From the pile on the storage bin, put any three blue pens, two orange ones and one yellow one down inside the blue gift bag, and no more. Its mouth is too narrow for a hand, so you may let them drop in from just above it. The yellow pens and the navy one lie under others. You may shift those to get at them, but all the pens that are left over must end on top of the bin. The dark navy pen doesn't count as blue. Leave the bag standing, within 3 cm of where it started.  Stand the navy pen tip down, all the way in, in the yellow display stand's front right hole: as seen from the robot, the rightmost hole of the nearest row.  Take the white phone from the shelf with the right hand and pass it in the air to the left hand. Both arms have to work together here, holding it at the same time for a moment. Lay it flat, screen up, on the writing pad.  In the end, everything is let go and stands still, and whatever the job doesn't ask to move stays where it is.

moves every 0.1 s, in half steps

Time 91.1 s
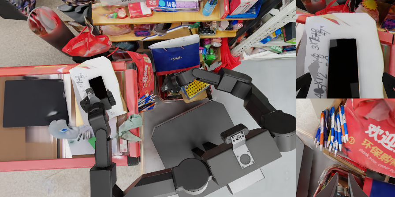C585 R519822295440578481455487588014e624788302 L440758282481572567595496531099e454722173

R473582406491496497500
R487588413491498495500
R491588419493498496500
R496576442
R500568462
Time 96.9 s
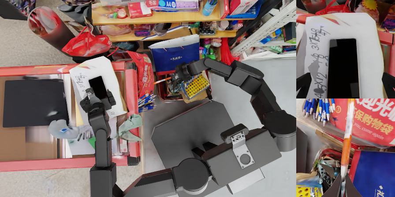C585 R538817316445583492460483590004e640780309 L440758282481572567595496531099e454722173

R582466601516516495500
R584466602516516497500e566470510
R584468602516516497500e563472507
R582470601516518497500
R571484602515514494500
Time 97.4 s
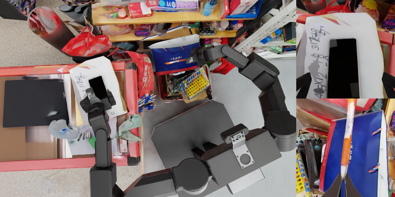C585 R558808340447585510471471591004e654773312 L440758282481572567595496531099e454722173

R559496606512512496500
R539518604506512496500
R529534601501510496500
R519540582497508495500
R508538564496506494500
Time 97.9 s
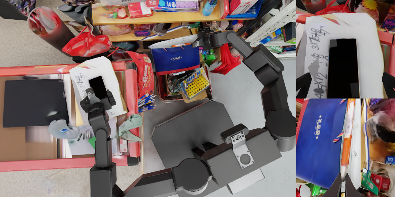C585 R566810363449584518476466591004e655765316 L440758282481572567595496531099e454722173

R492530525497500497526
R483520501496500499526
R473516485496496501517
R472512482
R473514485
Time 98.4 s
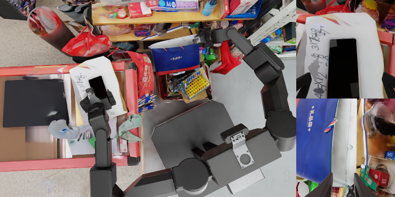C585 R569812367451585519477466591029e654763317 L440758282481572567595496531099e454722173

R473512485
R473510485
R470504483
R475504485
R486502491
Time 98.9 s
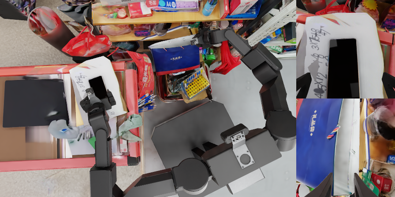C585 R566813365450585517475467591029e652764317 L440758282481572567595496531099e454722173

hold
hold
hold
R498492476500500500495
R495484452500500500495
R475474405496496507492
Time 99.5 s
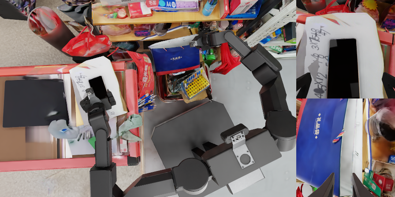C585 R564812360452586517476468592023e652767316 L440758282481572567595496531099e454722173

R473478385494494506492
R452494378487490508492
R434506383482488511500
R413518382479488512500
R406524371477486511500
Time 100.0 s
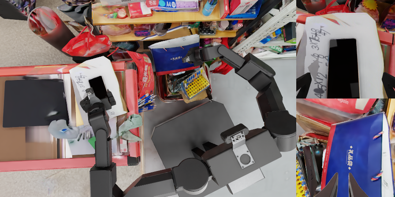C585 R550812335446584504473479594014e648777310 L440758282481572567595496531099e454722173

R412528373475486511500
R416526379475488511500
R418526381473488510500
R418530380473488510500
R421536385474490508500e432548452
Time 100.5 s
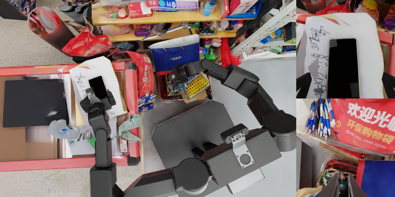C585 R528817307439577482465494593014e633787303 L440758282481572567595496531099e454722173

R426544388475492504500
R436556402482494502500
R448564415487496502500
R465578427490500499500
R471586429495500496500
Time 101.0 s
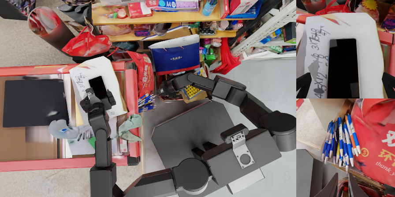C585 R513830287437572473462501592014e620795293 L440758282481572567595496531099e454722173

R474574439495500496500
R476560452
R477548469
R477546473
R474542477
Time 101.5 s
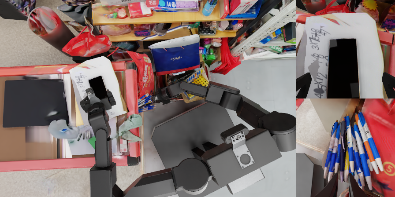C585 R506842279437572471462503592014e613797288 L440758282481572567595496531099e454722173

R474538478
R485524489
R496510499
R500500506
R500498506
R501498504
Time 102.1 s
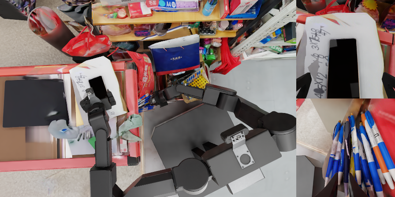C585 R504846276438573470461505592014e608797287 L440758282481572567595496531099e454722173

R501498504
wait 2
R491500501498500499500
R484502499494500498500
R474502495491500497500
R468498487491498497500
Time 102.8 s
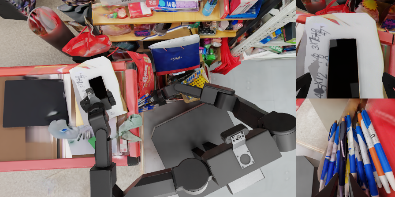C585 R501847277440573469461507592014e605795287 L440758282481572567595496531099e454722173

R468498487491500497500
R472500490490500499500
R484502492492500499500e476484509
R491500497e487488508
R499502497
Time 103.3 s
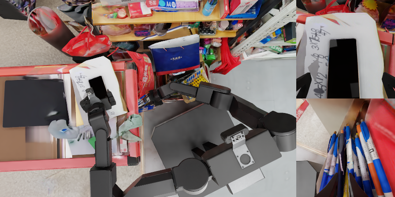C585 R497847276440572465461512591014e599792288 L440758282481572567595496531099e454722173

R503504497
R502504494
R502504494
R502504494
R501504496
R501504496
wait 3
R500504494
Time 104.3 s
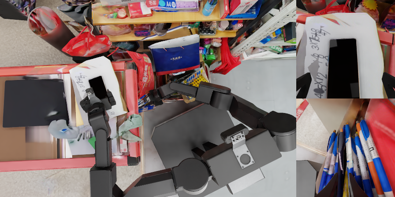C585 R497847276440572465461512591014e599792288 L440758282481572567595496531099e454722173

R502508488
R503514486
R503518486
R502524488
R501524490
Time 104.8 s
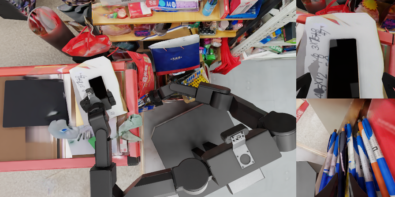C585 R497849275439571465461512591014e599792288 L440758282481572567595496531099e454722173

R501518490
R504510493e496496505
R502504494e498496506
R504502499
R504500508
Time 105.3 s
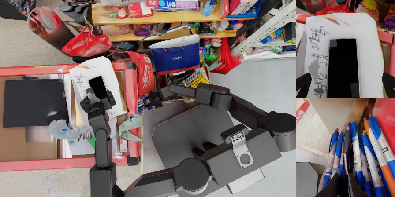C585 R497851272440571464461513591014e598791288 L440758282481572567595496531099e454722173

R503500509
R503500509
R503500509
R503500509
R503502509
R504502508
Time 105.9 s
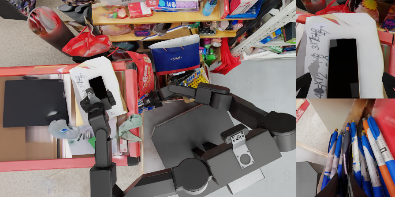C585 R496851273440572464461513591014e597791288 L440758282481572567595496531099e454722173

R504504506
R505504504
R505504504
R504502501501500498495
R502502501500500500495
R500502500500502500495
R502502501500500500495
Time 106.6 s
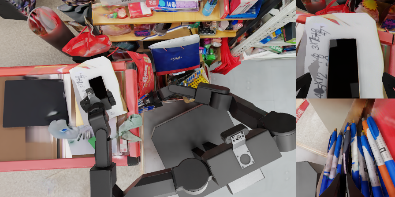C585 R496851273440572465461513591008e597791288 L440758282481572567595496531099e454722173

R501500498498500499495
R501502498500500500495
R500500500500500500506
hold
R502488501
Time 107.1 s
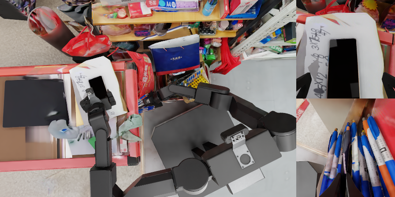C585 R497851273441572465461512591008e598791288 L440758282481572567595496531099e454722173

R502474501
R508458503
R516452510
R527464520
R542484527498506499500
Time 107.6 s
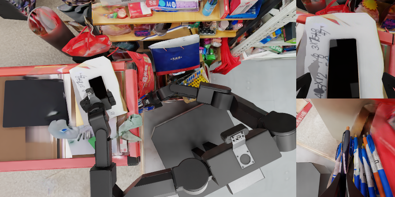C585 R496840272440572464459511591008e600792289 L440758282481572567595496531099e454722173

R537502521497506497500
R527510513e525500513
R520514511e517498512
R524516517
R521512526
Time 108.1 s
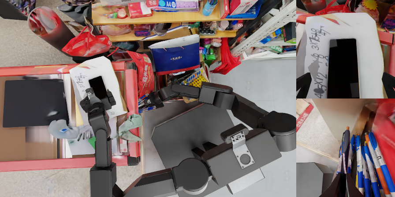C585 R498839271440571463460513591008e602792290 L440758282481572567595496531099e454722173

R521512526
R516510520
R508502509
hold
hold
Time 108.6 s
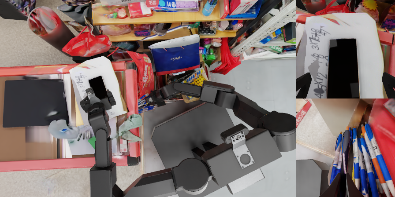C585 R500841274440572465461513591008e605792291 L440758282481572567595496531099e454722173

hold
hold
hold
R520488517503500505500 L525498506500506500460
R538478530503502509500 L550494515499512502460
R570464555503506516500 L592488529497524501460
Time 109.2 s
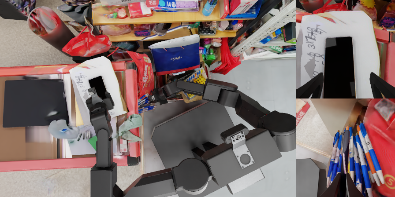C585 R504837279437570467462509592008e612792293 L444758283484573566596496528057e454722174

R590456560502506520500 L620482545497532501475
R605450559502508524500 L638480553499536502491
R606448555501510528500 L641480552499538502500
R607444551501516534500 L640482547499538504500
R608446549502522537500 L638482547499536504500
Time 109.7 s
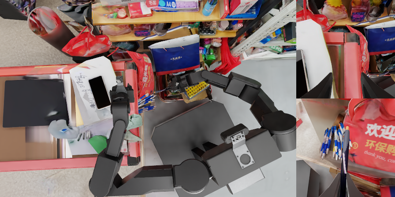C585 R528822297417551476471498596008e642793296 L474754293501575566600498501039e452726188

R607454540502526539500 L641482545499536504500
R600460534501528540500 L641480545499536504500
R594462528499530540500 L640484543497536501500
R593466525500530538500 L637484544497536501500
R594466528502532539500e583508416 L635492543494534498500
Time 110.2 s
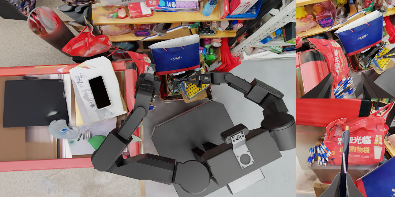C585 R551808308401515501500491600008e670793282 L506751304518578560596498473039e453729213

R593468529500532538500e573506415 L635494545494532498500
R593470531498532537500 L629504548490530492500
R592470533501532536500 L624510552487526489500
R588472532499532534500 L619520555484522486500
R582476526497528533500 L621524554482522483500
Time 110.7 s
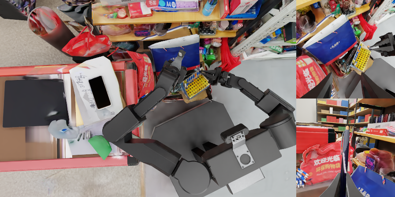C585 R573797318407478529530496595008e683793266 L538752315538580546586487451039e464732241

R564482517497520527500 L619530555480520483500
R548492514498516518500 L614536555477518480500e574512595
R526502505497510508500 L612540555477516480500e576512587
R509512497496504501500 L601540557478514484500
R503512492 L582546538483510488500
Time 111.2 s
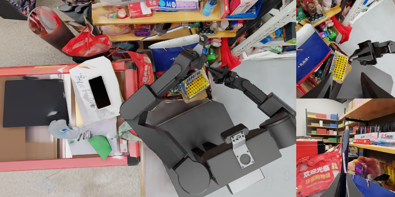C585 R581794321413468537539499592008e686793261 L566758327557578526573467441039e480735261

R503510492 L560560522488504492500
R502512494 L532570500491500497500
R502512494 L521566494492498499500
R499510496 L515538492
R499506497 L513520494
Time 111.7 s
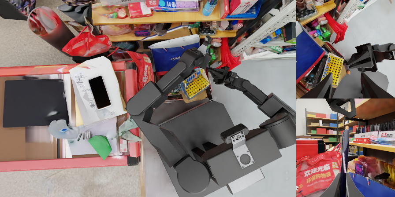C585 R581794321413468537539500592008e686793261 L572768327559578522572462442039e486741265

R499504497 L509508499
R499504497 L507506498
L507508498
L505508497
L505506497
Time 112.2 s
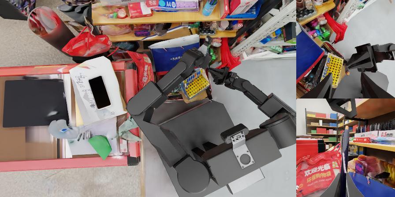C585 R581795320413469537539500592008e686793260 L572769327559578521572462442039e486741265

L503504499
hold
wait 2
L508520494502500501500
L516540491
L522554480499502502500
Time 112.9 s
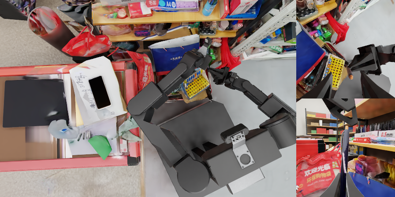C585 R581795320413469537539500592008e686793260 L573775327558578523573463442039e487744265

L525550477
L523536480
L520532484
L512516489503502499460
L507504492502502501460
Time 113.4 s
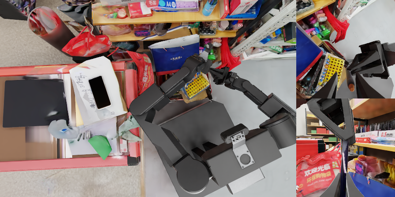C585 R581795320413469537539500592008e686793260 L577783324558578523573463442017e489749264

L504494495502502501475
L501496498500502500492
L501494498500500500492
L500496500500500500492
L501496498
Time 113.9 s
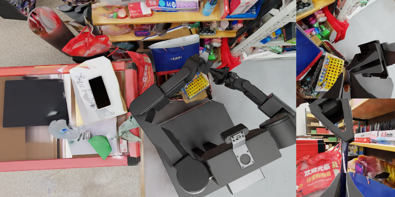C585 R582795320413469537539500592008e686793260 L577783324558578523573464442009e489749264

hold
hold
hold
R500500500500500500528
R500500500500500500528
R499500502500500500518
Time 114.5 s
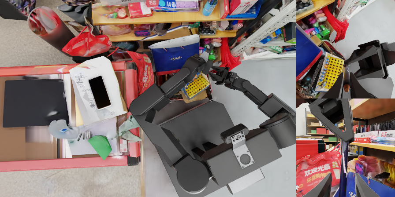C585 R581795320413469537539500592033e687793260 L577783324558578523573464442009e489749264

hold
hold
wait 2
R522506492
R542516482
R575526485496496486500
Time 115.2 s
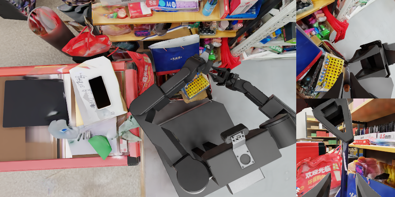C585 R585796318414466537539503592034e689791259 L577783324558578523573464442009e489749265

R596526492496490475500
R612504529499484460500 L510522501499500502492
R607490553498478451500 L519548500498502506492
R602480562500476449500 L532586498497504509492
R601480570501478448500 L542614495492502510492
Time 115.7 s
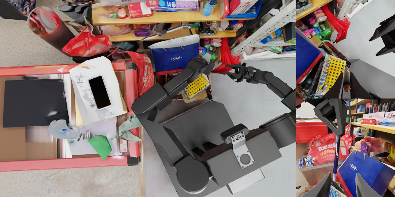C585 R606797322402497522522501598034e706767268 L582791324555580522572467439009e493752266

R603480575501478448500 L542632493489502513492
R605478576500478449500 L541630497491502514492
R601482576500482451500 L535622497492500510492
R598482573499486453500 L530620493493498508492e555558500
R579482560499492464500 L520618486493498508492e544560489
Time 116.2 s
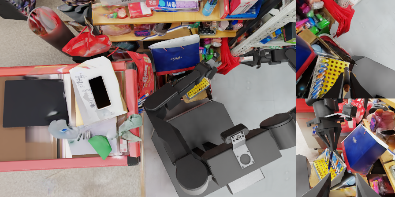C585 R625795334406533500500501600034e710746281 L591818322549585518573471438009e505762269

R565480551503496473500 L518612479494496504492
R544486532501498484500 L513590481
R532488525504504489500 L508574482
R525490515503504492500 L503542492
R523490508503502492500 L501522496
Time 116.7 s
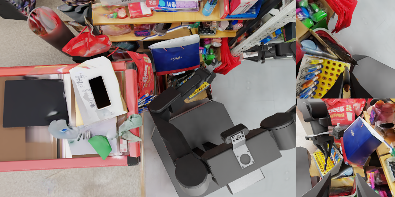C585 R629794338408539498498502600034e709744284 L594834319548586517574471439009e510771266

R523488508503502492500 L500510500
R523488508503502492500 L500510500
R516490508 L500510500
R506496502 L500510500
L501508498
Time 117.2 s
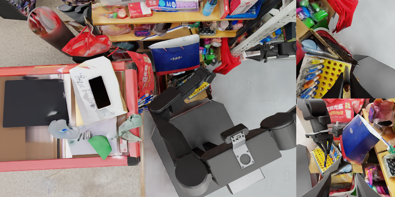C585 R631793339409542499499501600034e709741284 L594834319547586518575471440009e511771266

L503506497
L503504499
hold
hold
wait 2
L499510497
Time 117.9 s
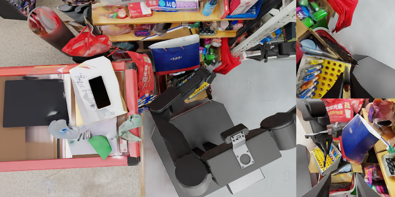C585 R632793339409542499500501600034e710741284 L594835319547586518575471440009e511771266

L500518494
L501524490
L503520492
L503516497
L503516497
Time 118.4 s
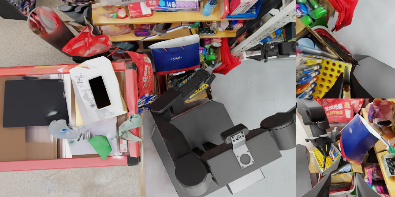C585 R632793339409542499500501600034e710741284 L594839318547586518575471440009e512773265

L501510496
L501506496
hold
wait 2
L503510499
L504522495
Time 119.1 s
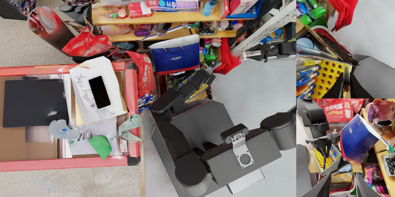C585 R632793339409542499500501600034e710741284 L595841317547586518574472440009e513774265

L506534489
L504536487
L506534489
L505530491
L502520494497500501522
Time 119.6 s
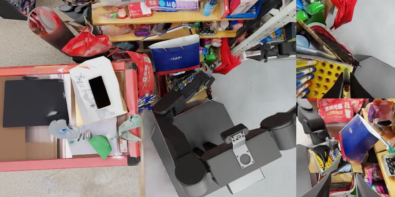C585 R632793339409542499500501600034e710741284 L596849315547586518574471440010e516777264

L501508496497502501522
L499504497497500501518
hold
hold
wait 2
L496476507
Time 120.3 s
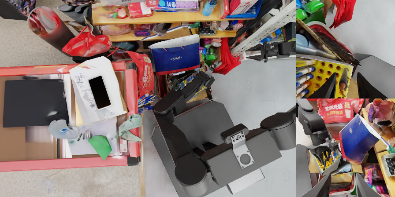C585 R632793339409542499499501600034e710741284 L596850315546587516575472440029e516776264

L491450514
L485414520
L474388533508500496500
L450374530508500496500
L440372514
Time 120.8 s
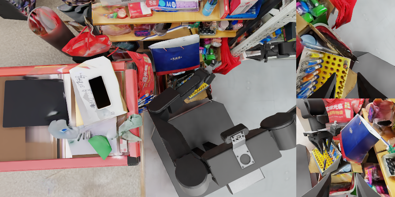C585 R632793339409542499499501600034e710741284 L590831317546588515575471440029e507769265

L434364507e418454485
L435360505505500497500e422452482
L438358502508500496500
L436358502508502496500
R475506492501494498495 L430360502509504499500
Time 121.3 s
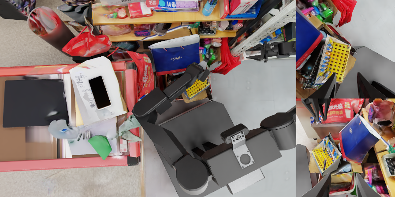C585 R632793339410544499499501600033e709741284 L575802316546587514574470440029e490757262

R451512481501490496495 L426364500511504499500
R407514469503484499492 L422368495513504500500
R376522454501478498492 L417370491516506501500
R343530441497472503492 L412376485520510503500
R324534432496468507492 L409378482524512504500
